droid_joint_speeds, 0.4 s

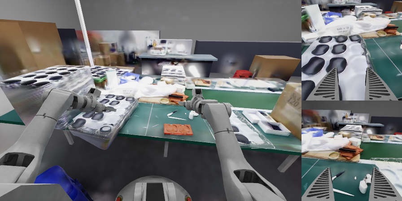R joints -67 -1 0 -101 0 -54 -1, 515 -247 164, 90 -3 -44, -2 -100 2, 119. L joints 62 30 1 -95 -9 64 -33, 466 310 140, 73 -25 -64, -32 -95 0, 83. Base. Camera -236 24 613, 87 0 -50, 0 -100 0

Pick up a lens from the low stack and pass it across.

[0.00, 0.00, 0.00, 0.00, 0.00, 0.00, 0.00, 0.01, 0.00, 0.00, 0.00, 0.00, 0.00, 0.00, 0.00, 0.30, 0.048, -0.005, 0.015]
